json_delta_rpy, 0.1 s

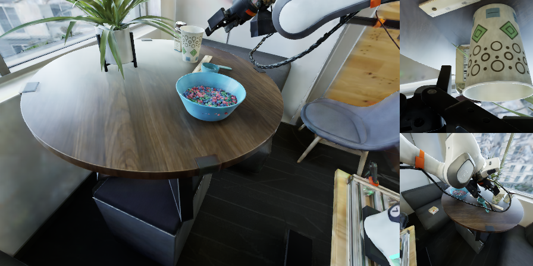R 722 -118 129, 68 -18 -71, 26 97 0, 88. Camera 419 516 303, 33 -67 -67, -85 -52 10

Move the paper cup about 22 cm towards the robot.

{"arm": {"position": {"x": 8.8, "y": -1.3, "z": -6.9}}}
